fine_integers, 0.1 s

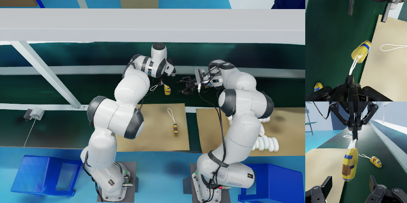R 575 -118 153, -9 96 -27, 100 8 -4, 71. L 572 14 206, -2 -3 -100, -96 -29 3, 2. Camera -98 28 1248, 45 3 -89, 2 -100 -2
57486,-11793,15251,-13499,-14251,-9861,7109,57188,1440,20569,24922,-18500,59,218

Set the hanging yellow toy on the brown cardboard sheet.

57965,-11583,16097,-13101,-14049,-10431,7163,56663,2331,21026,25482,-18406,-45,4
